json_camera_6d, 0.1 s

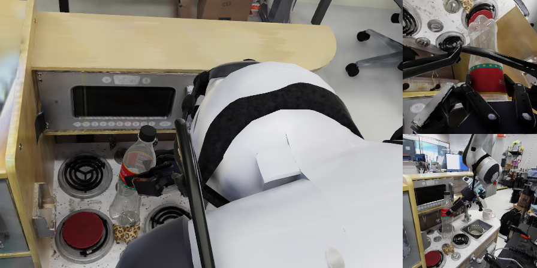R -120 76 820, -81 14 57, -47 43 -77, 54. Camera 949, 18 -62 -76
{"arm": {"position": [-0.120, 0.076, 0.820], "rotation": [0.351, 0.893, 0.282, -0.466, 0.427, -0.775], "gripper": 0.054}}

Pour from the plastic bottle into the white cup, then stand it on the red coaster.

{"arm": {"position": [-0.178, 0.067, 0.802], "rotation": [0.471, 0.731, 0.494, -0.264, 0.651, -0.712], "gripper": 0.014}}
